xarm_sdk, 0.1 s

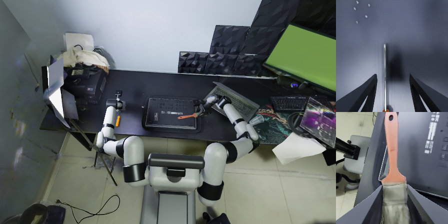R 475 -156 123, -24 49 -84, 96 24 -14, 36. L 551 400 51, 51 0 -86, 0 -100 0, 49. Camera -170 23 1191, 52 2 -85, 6 -100 1
right.set_servo_cartesian([474.5, -155.5, 123.2, -170.8, -32.2, 99.4])
right.set_gripper_position(339)
left.set_servo_cartesian([551.4, 399.6, 50.6, 179.9, -30.5, 0.2])
left.set_gripper_position(460)

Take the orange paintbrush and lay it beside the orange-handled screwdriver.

right.set_servo_cartesian([478.6, -157.2, 129.5, -172.0, -32.1, 99.8])
right.set_gripper_position(0)
left.set_servo_cartesian([551.4, 399.5, 50.6, 179.9, -30.5, 0.2])
left.set_gripper_position(468)
